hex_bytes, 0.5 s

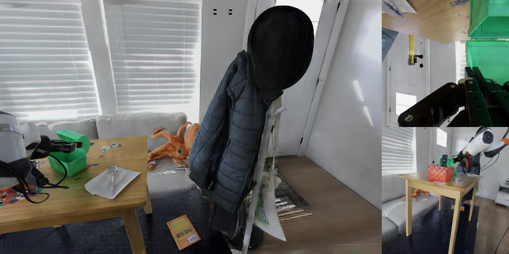R -430 346 624, 37 40 84, -92 0 40, 4. Camera 463, 0 39 92, 100 -1 0

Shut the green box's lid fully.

7FE7FF801800800800FFF
